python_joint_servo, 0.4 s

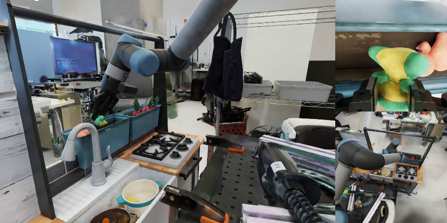R joints -205 -38 76 -142 -67 -209, 816 -133 309, 37 26 -89, -15 97 21, 25. Camera 274 355 502, 45 -86 -25, -89 -46 0
arm.servo_j([-3.585, -0.671, 1.335, -2.484, -1.170, -3.645])
arm.gripper.move(0.025)

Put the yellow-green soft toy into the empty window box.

arm.servo_j([-3.584, -0.618, 1.324, -2.525, -1.172, -3.643])
arm.gripper.move(0.000)
